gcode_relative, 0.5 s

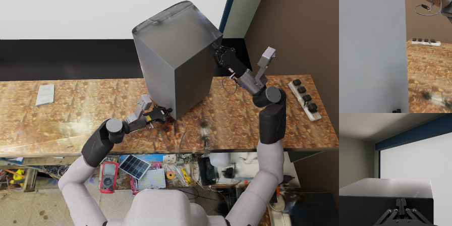R 573 -169 723, 60 73 32, 77 -64 0, 0. L 471 -20 447, 49 -82 -31, -86 -51 -1, 0. Camera 79 -3 1207, 44 -2 -90, -2 -100 1

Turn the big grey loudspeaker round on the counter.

T1 G91 G1 X0.4 Y-0.4 Z0.2
T2 G91 G1 X-0.1 Y-0.4 Z-0.1 A0.0 B0.1 C-0.1 S0.0
